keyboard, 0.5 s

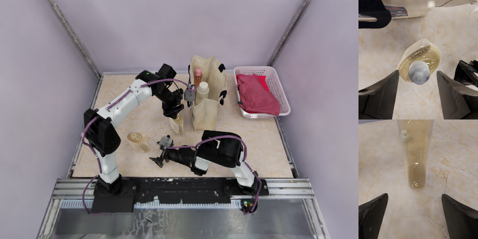R -146 793 282, -93 8 37, 37 1 93, 85. L -40 673 436, 53 85 0, 3 -2 -100, 56. Camera 854, -3 86 50, 100 3 0

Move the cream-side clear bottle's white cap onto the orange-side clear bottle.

-
